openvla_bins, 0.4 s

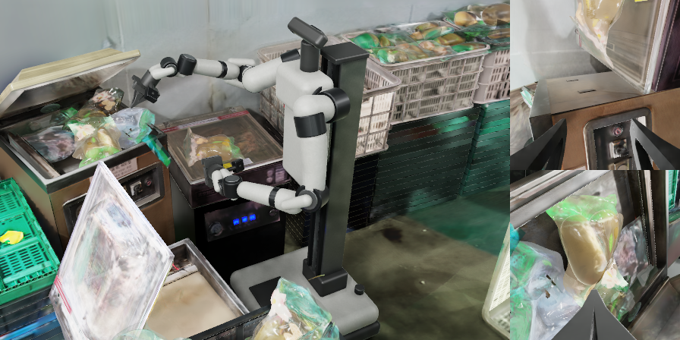R -435 -231 1984, -61 75 24, -72 -40 -56, 0. L -175 -11 2034, -41 -20 89, 15 95 29, 52. Base. Camera 1916, 0 -83 -56

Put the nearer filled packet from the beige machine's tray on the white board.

114 162 159 129 169 141 0 128 128 128 128 128 128 148 128 128 128
